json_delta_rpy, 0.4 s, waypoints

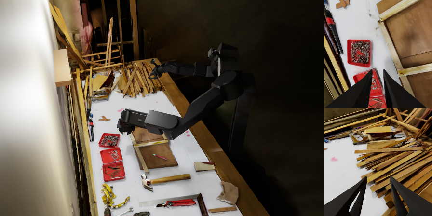R 528 -419 146, 81 -7 -58, -8 -100 0, 53. L 566 231 109, 23 -27 -94, -97 -8 -21, 24. Camera 153 1562 1228, 12 -82 -56, -99 -14 0

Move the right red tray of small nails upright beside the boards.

{"right": {"position": {"x": 0.0, "y": 0.1, "z": -0.1}, "rotation": {"roll": 0.1, "pitch": 0.0, "yaw": 0.0}}, "left": {"position": {"x": 39.6, "y": -10.2, "z": -18.7}, "rotation": {"roll": 1.5, "pitch": 0.5, "yaw": -3.3}, "grip": 0.25}}
